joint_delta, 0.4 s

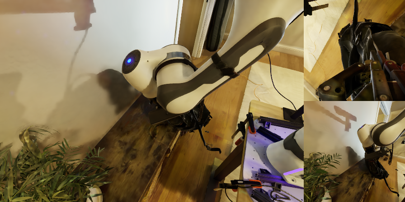R joints 13 17 1 -123 -21 114 83, 456 37 276, -31 -41 -86, 75 46 -49, 5. Camera 369 430 782, 31 -58 -76, -88 -47 0

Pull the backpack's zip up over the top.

R443586504686631335399495
